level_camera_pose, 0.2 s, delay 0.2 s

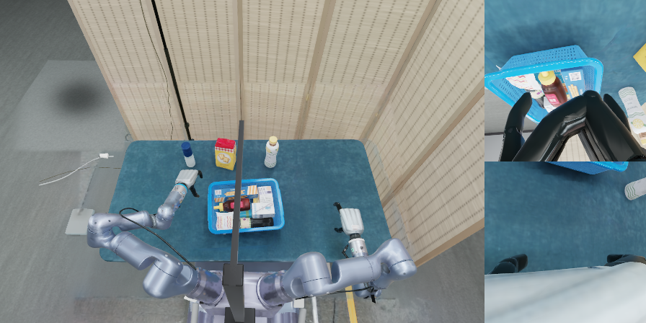R 393 1130 470, -41 80 43, -1 -48 88, 92, tips -18 75 136, -24 152 141, -29 79 91, -40 82 72, -55 80 61. L -209 1127 621, 54 84 0, 9 -6 99, 87, tips 20 77 134, 33 150 139, 32 78 86, 43 81 68, 57 78 58. Camera 1325, -1 83 56, 100 1 0
R598783367459580543499452588092t500500500i500500500m500500500r500500500l500500500 L448782405554584500509494599087t500500500i500500500m500500500r500500500l500500500

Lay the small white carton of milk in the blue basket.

R598783368459580543499452588096i500499500 L439781407552586500512493599096i500501500
